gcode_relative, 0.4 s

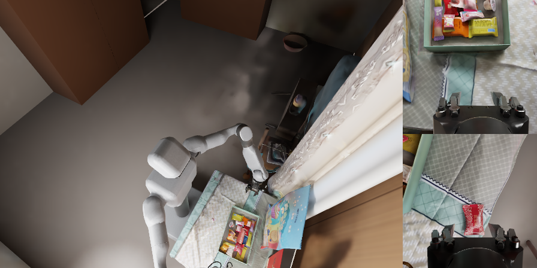R 459 -318 84, 2 3 -100, 41 -91 -2, 64. L 461 301 130, 0 -20 -98, -100 -8 2, 56. Camera 367 -347 1858, -25 47 -84, 88 47 0

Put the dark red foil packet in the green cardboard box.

T1 G91 G1 X-2.7 Y-3.4 Z-34.6 A-0.6 B0.8 C1.0 S63.5
T2 G91 G1 X0.0 Y0.0 Z0.0 A0.0 B0.0 C0.0 S56.5
